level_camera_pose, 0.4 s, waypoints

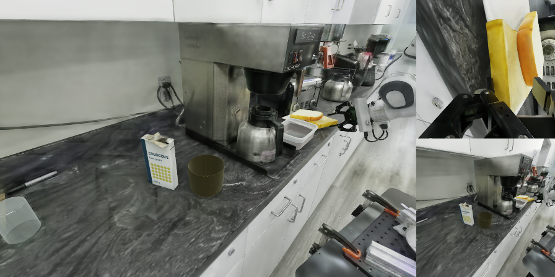R 584 394 882, -51 52 69, -12 -83 54, 51. Camera 438, -1 48 88, 100 1 0
R646598470449552569488417554051

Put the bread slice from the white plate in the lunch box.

R646600472450553568486417554050
